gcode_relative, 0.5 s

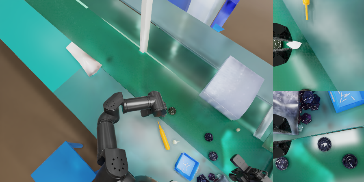R 420 -301 135, 0 0 -100, 98 -17 0, 16. L 465 242 8, 22 -14 -97, 56 83 1, 15. Camera 131 210 1206, 26 23 -94, 67 -74 0

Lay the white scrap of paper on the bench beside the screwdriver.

T1 G91 G1 X0.0 Y0.0 Z0.0 A0.0 B0.0 C0.0 S16.3
T2 G91 G1 X0.7 Y-0.3 Z-9.1 A0.1 B-0.1 C0.1 S34.6
